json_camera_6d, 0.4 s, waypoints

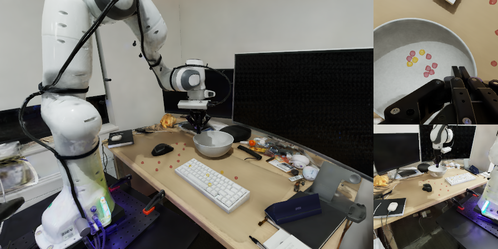R 63 34 971, 7 94 35, -93 -7 37, 6. Camera 503, -4 -94 -34
{"arm": {"position": [0.063, 0.034, 0.971], "rotation": [-0.369, 0.347, -0.862, -0.927, -0.066, 0.370], "gripper": 0.006}}

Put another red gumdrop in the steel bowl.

{"arm": {"position": [0.113, 0.114, 1.009], "rotation": [-0.349, 0.335, -0.875, -0.936, -0.093, 0.338], "gripper": 0.000}}
